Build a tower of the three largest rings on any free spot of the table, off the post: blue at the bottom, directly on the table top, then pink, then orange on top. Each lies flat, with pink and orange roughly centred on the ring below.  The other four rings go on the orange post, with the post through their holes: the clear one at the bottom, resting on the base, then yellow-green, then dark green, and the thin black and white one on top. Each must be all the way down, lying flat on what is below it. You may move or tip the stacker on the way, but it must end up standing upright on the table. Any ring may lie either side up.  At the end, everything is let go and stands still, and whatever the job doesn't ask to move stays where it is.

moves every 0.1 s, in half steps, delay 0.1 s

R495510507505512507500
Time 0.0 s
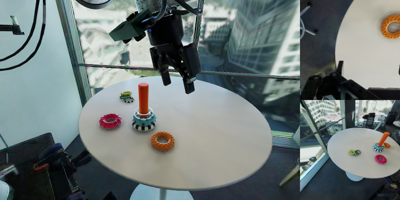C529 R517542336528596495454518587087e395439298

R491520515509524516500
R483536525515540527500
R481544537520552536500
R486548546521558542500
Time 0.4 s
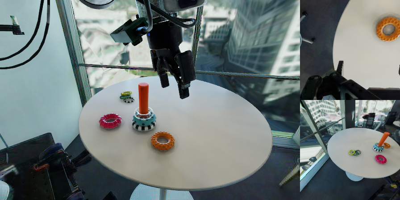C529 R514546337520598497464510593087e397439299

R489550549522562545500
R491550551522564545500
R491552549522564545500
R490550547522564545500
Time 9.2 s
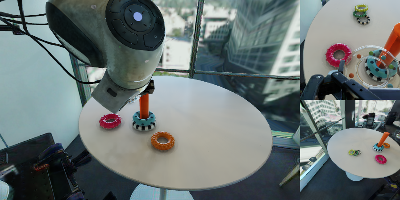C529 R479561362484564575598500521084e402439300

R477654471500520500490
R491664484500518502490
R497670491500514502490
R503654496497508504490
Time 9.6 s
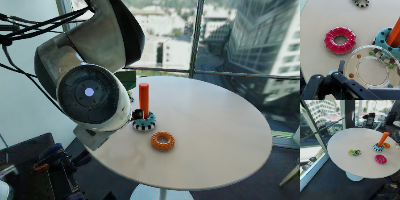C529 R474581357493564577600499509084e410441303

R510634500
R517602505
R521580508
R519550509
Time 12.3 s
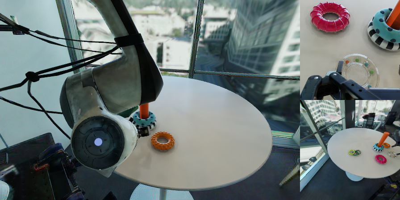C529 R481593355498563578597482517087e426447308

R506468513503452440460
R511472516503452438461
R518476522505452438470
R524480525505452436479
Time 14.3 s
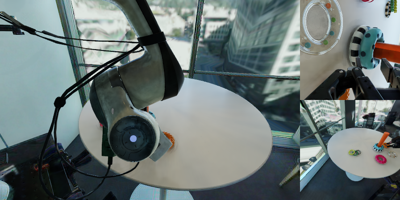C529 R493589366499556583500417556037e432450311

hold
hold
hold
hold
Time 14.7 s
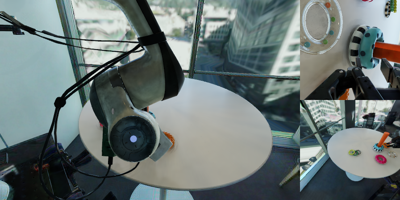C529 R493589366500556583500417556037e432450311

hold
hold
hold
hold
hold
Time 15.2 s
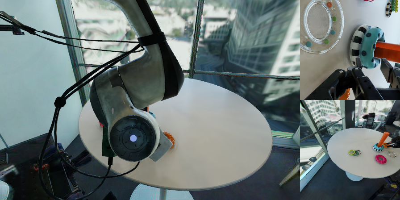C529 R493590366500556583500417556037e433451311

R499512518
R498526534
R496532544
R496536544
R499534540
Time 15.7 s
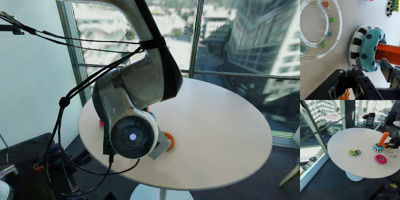C529 R493592370500556583500417556037e434452312

R502530537
R504520525
R503512515
R503504507
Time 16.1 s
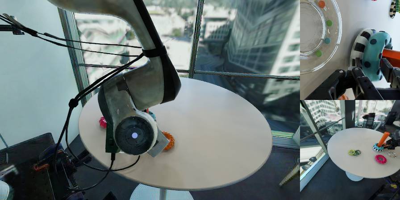C529 R493596374499556583500417556037e437454315

hold
hold
hold
hold
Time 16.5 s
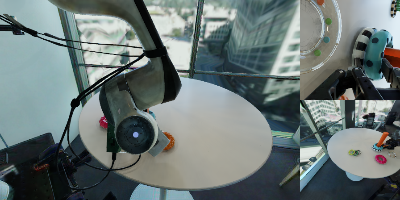C529 R493596375500556583500417556037e437455316

hold
R499500496500498500463
R499500496500500500463
R499502496500500500465
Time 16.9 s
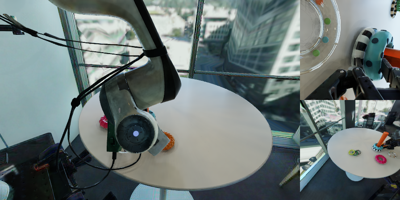C529 R493596376500556583500417556032e437455316

R495504495500500500472
R495504495500498500472
R495504495500500500473
R495504495
R495504495
R494504497
R494504497
R494504497
R494504497
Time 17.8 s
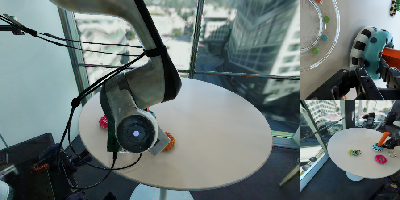C529 R493596375500556583499417556028e437455316

R494504497
R496504497
R496504497
R496504497
R496504497
R496504497
R496504497
R496504497
R496504497
R496504497
R496504497
R496476497
R494448497
R494412497
R496380499
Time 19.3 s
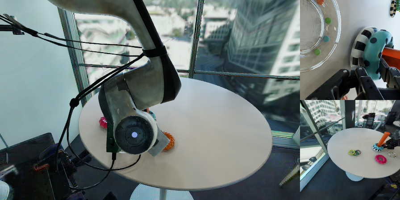C529 R493595375500556583500417556028e436454315

R497352504
R497338506
R493336505
R491340503
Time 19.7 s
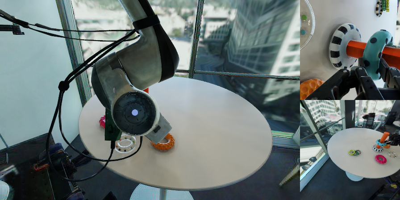C529 R494581374500556583499417556028e426447311

R490344500
R490348500
R492348501
R492348501
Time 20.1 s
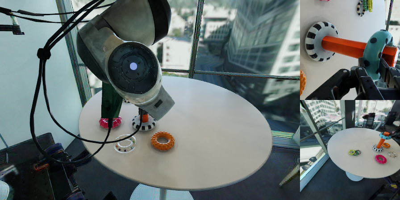C529 R494562375500555583499417555028e412441305

R526372505496496501490
R558396506496494501490
R603442514493490503490
R639480521491486504490
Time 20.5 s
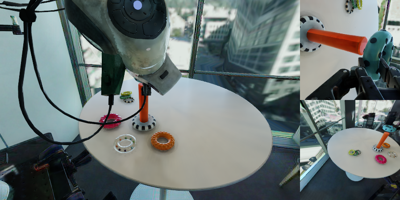C529 R497547374500557582497418557028e404440302

R654532524491484506490
R662574527489482506490
R646610524489482506490
R630630523489480504490
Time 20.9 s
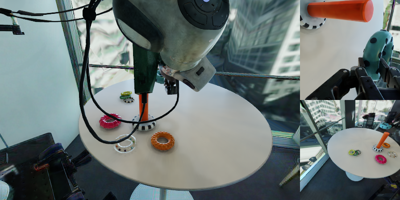C529 R516552376496561579494421561028e420445307

R606642521491480503490
R590644520492478501490
R576636520494480501490
R569626521496480499490
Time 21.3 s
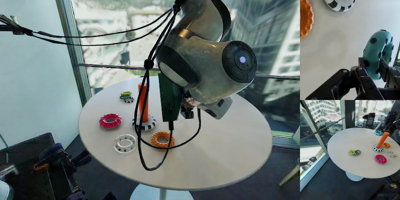C529 R528577377490566575491425565028e441458315

R557600520498484500490
R547578519500488500490
R538548517502492498490
R531528518504494499490
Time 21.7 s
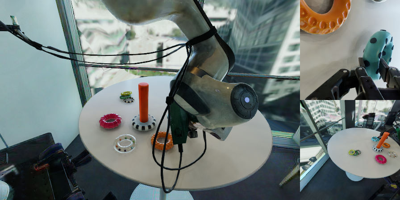C529 R532597377485568572488427567028e453471319

R529502517505496497490
R526490515
R522488514
R520488512
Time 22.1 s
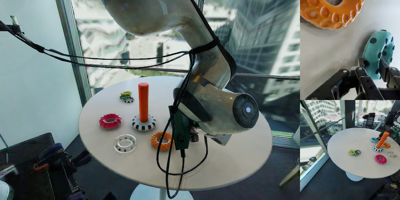C529 R534600378484567572487426566028e456475320

R520488512
R520488512
R516488511
R513488506
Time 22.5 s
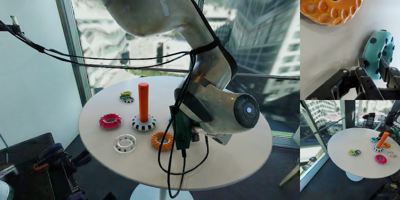C529 R535600378484567573486426565028e457476319

R508488503500500500514
R504492501498500502511
R500494500498502502511
R496498501
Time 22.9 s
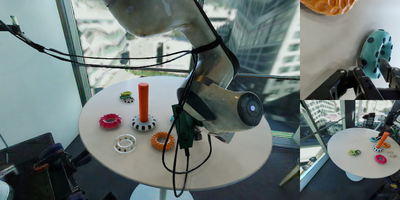C529 R537599379484567573484426565036e457477319

R496498501
R494498499
R494498499
R494498497
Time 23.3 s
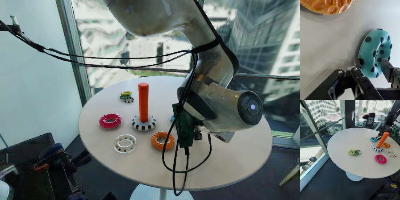C529 R537599379484567573485426565039e457477319

R494498497
R494498499
R494498499
R494498499
R494498499
R496498499
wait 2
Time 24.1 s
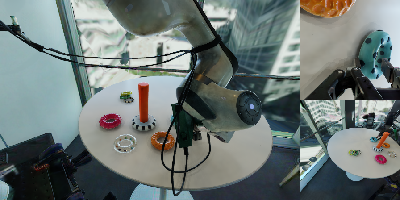C529 R536599379484567572486426566039e457476319

hold
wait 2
R506478481
R508456465
R479440447495490495500
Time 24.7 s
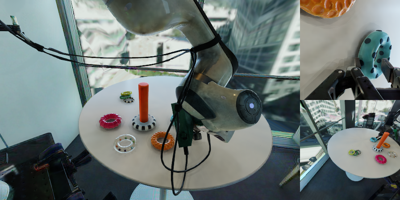C529 R536599378485568572485426566039e456475319

R444428437491482492500
R389436441484468487513
R346448450479456480513
R317460455474448473512
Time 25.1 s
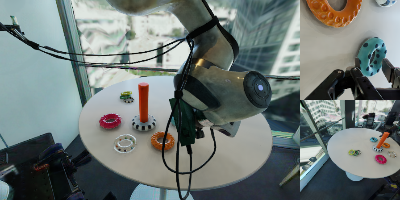C529 R531591370482573566476432569045e450466316

R308470459471446468500
R307474467469446468500
R310476474470446466500
R318480494470446466500
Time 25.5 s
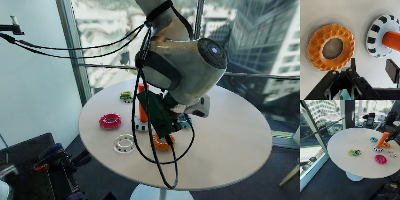C529 R505588366478585548450448569052e433453316

R323484511470444466500
R333492537471444466500
R339498557470448466500
R349502572471450468500
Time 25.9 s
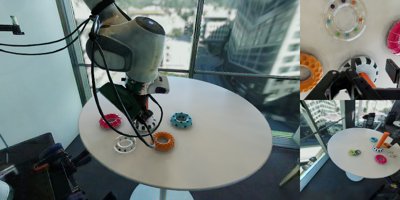C529 R479587368482595527424469558052e415444314

R355506582471450468500
R374506577475456471500
R394506570476462475500
R423506555481472480500
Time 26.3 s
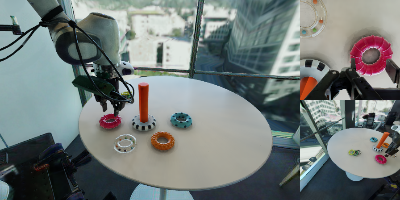C529 R456588381493599508408490538052e405441315

R446504543486480485500
R475502526494490491500
R493502515497496495500
R505502507
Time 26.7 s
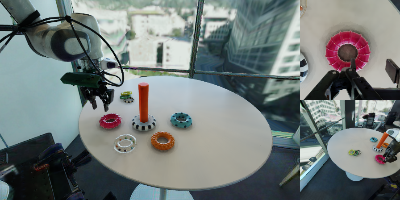C529 R446589387500600500404500527052e402441316

R509502504
R509502504
R509502504
R509502504
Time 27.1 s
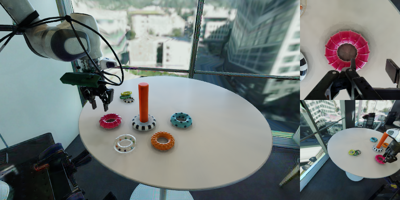C529 R446589387501600500404500527052e402441317

R507502505
R507502505
R505502507
R503502507
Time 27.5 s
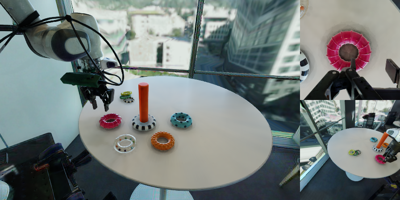C529 R447589387501600500404501528052e402441317

R501504506
R499504504
hold
hold
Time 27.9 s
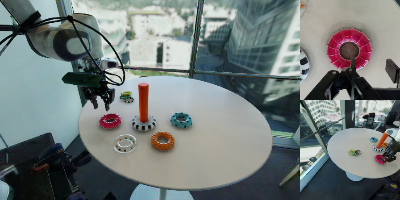C529 R447589387501600500404501528052e403442317

hold
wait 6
R501522496
R501546494
R503568494
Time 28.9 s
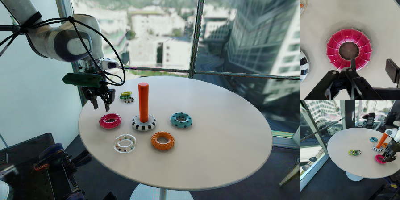C529 R447590387501600500404501527052e404442318

R503582496
R503580496
R502570498
R506546501
